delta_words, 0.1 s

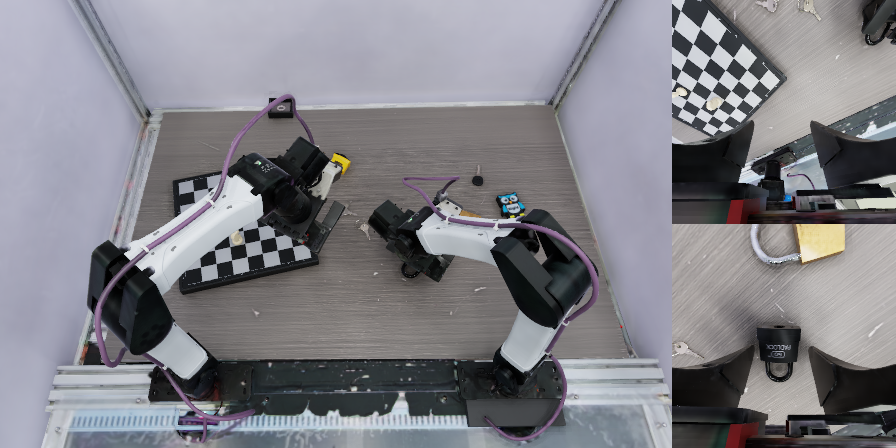R 167 929 440, 36 82 44, 79 -2 -61, 82. L -91 782 419, 18 94 28, 85 0 -53, 82. Camera 953, -2 87 49, 100 3 0

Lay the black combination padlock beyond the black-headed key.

R right 0 tipaway 0 open 1 L left 1 down 1 tipaway 0 open 1
